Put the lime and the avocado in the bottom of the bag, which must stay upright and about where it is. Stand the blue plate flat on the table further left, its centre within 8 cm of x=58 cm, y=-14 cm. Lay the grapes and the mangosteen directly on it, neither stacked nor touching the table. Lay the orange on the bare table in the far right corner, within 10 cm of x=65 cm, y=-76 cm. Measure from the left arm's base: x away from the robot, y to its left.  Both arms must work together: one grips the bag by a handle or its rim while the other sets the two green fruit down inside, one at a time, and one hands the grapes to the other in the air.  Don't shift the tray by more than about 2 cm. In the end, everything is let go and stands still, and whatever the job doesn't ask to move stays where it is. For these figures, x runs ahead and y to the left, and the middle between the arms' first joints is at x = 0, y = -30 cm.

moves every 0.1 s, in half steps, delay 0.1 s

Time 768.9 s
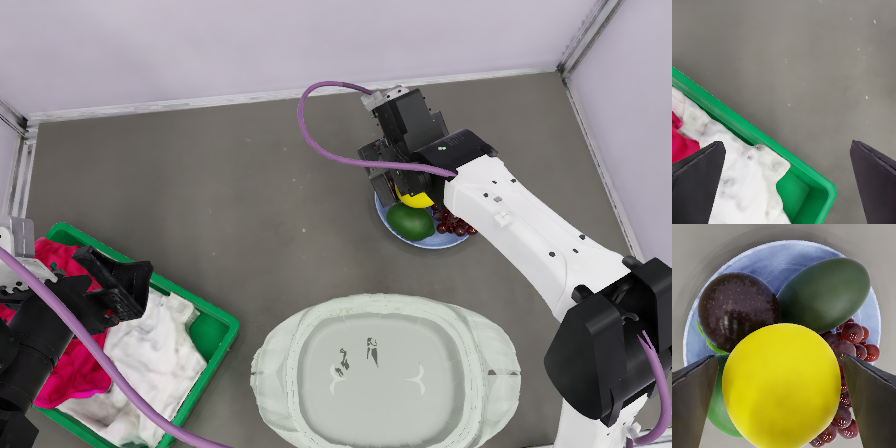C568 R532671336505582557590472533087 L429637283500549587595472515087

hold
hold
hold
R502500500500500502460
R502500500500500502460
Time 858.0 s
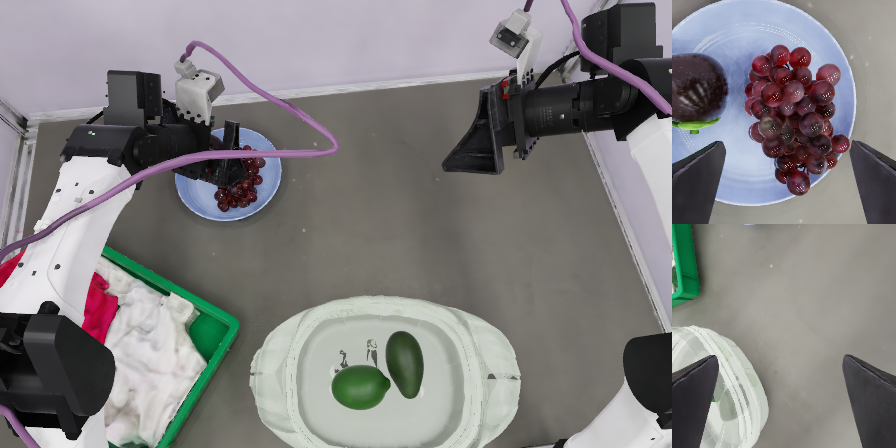C568 R540633325421556524556549567086 L448666339537576553590484460086

L482394389493502497500
L488414388489502498500
L490428398491502498500
L496464427489502498500
L498496447487502498500
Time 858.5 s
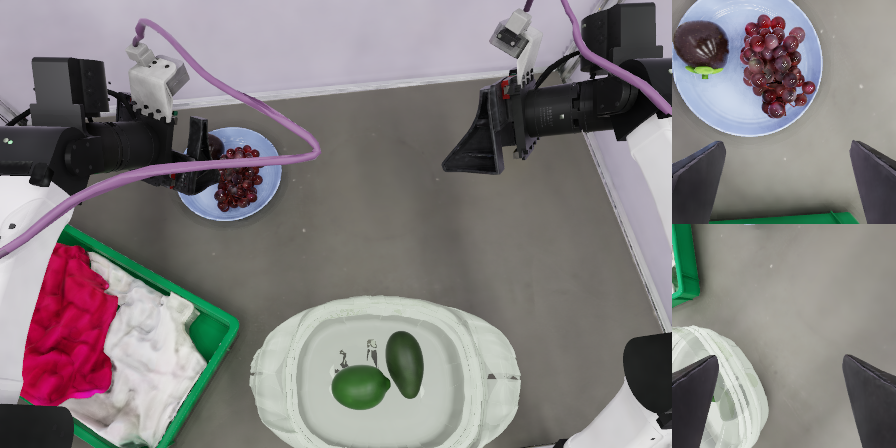C568 R540633325421556524556549567086 L445645325537575555590485459086

L500514467487500498500
L501518473489500498500
L500514478491500498500
L500510480491500498500
L501500484
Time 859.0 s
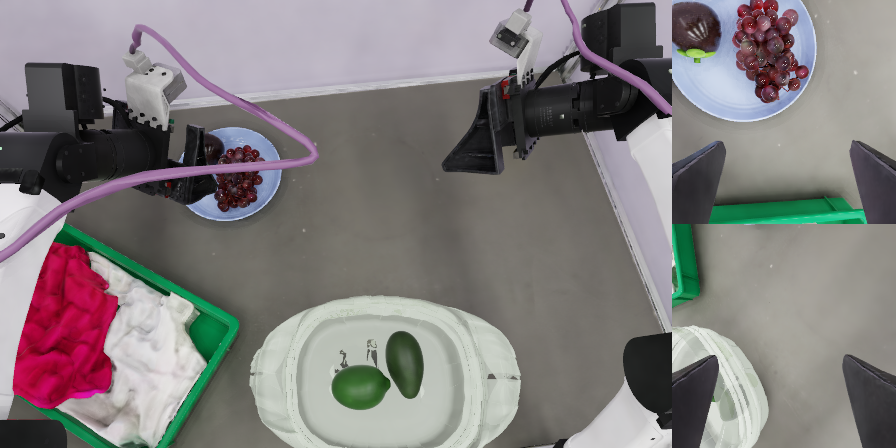C568 R540633325421556524556549567086 L445646322538577552590484459086

L500494488
L500492492
L501492496
L502496498
hold
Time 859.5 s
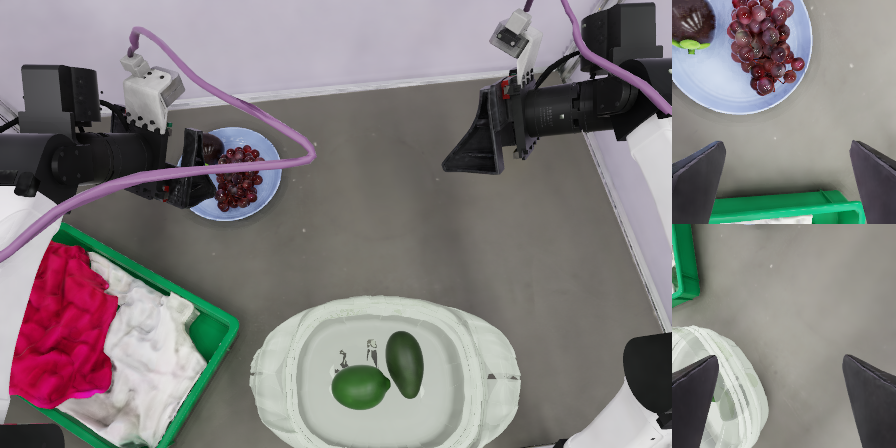C568 R540633325421556524556549567086 L445645320538577551590482460086

L500504500
L500504502
hold
hold
hold
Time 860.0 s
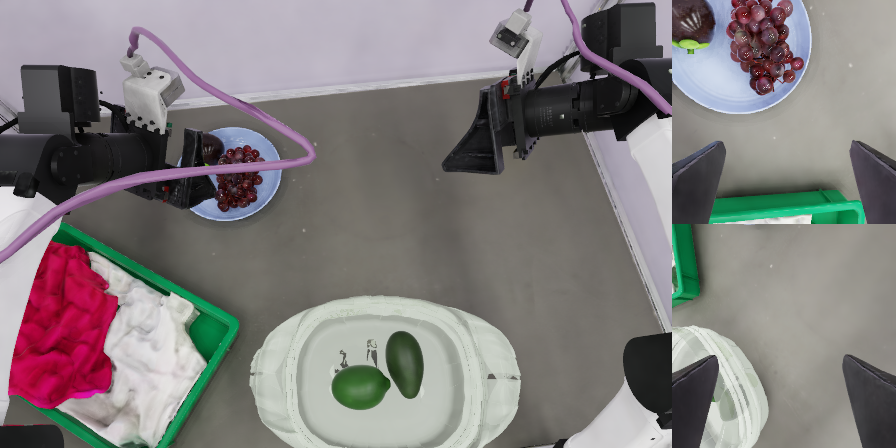C568 R540633325421556524556549567086 L445645320538577551590482460086

hold
hold
hold
hold
hold
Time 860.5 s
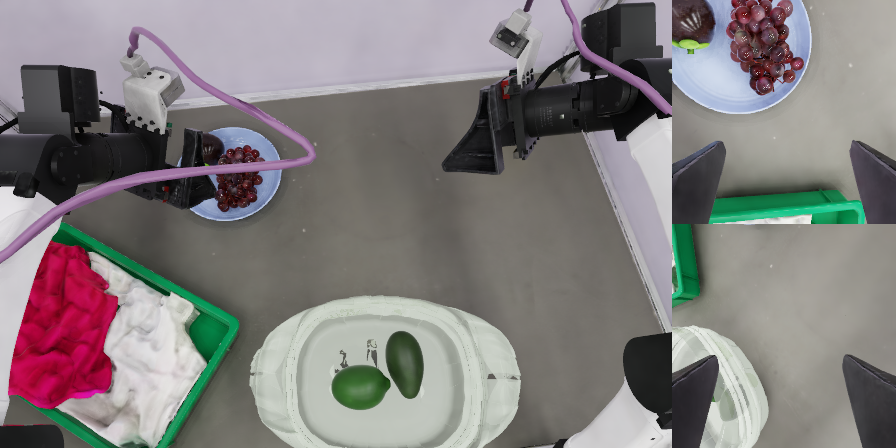C568 R540633325421556524556549567086 L445645320538577551590482460086

hold
hold
hold
hold
